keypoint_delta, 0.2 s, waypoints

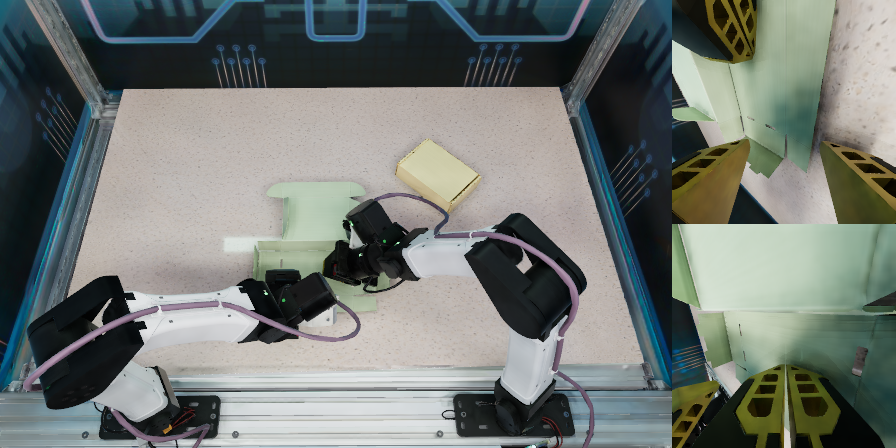R -10 937 434, -63 76 14, 77 63 1, 0. L -94 914 367, -2 84 54, -1 54 -84, 70. Camera 951, 0 86 50, 100 0 0

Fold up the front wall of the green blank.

R502503499507506496507505496 L501502507502504489500503499
